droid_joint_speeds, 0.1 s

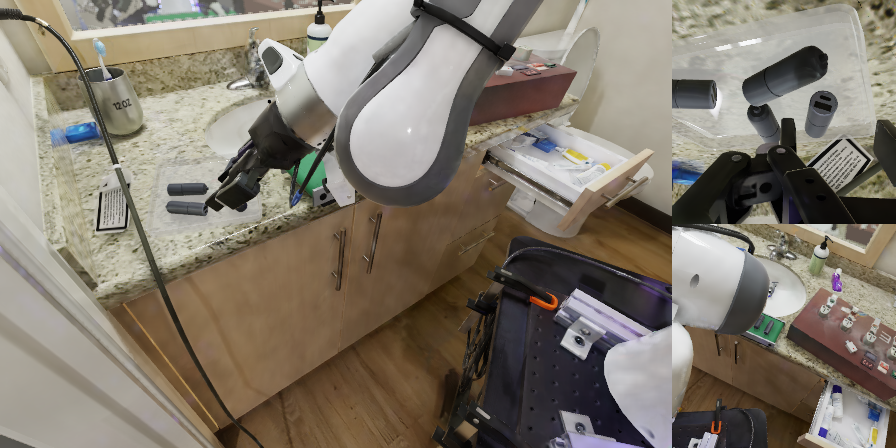R joints -48 32 46 -143 -9 205 -31, -52 614 54, -28 65 -71, -91 -40 0, 50. Camera -309 314 354, 65 30 -70, 45 -89 4

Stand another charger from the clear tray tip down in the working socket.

[0.22, 0.22, -0.14, 0.26, 0.07, -0.06, -0.06, 0.68]
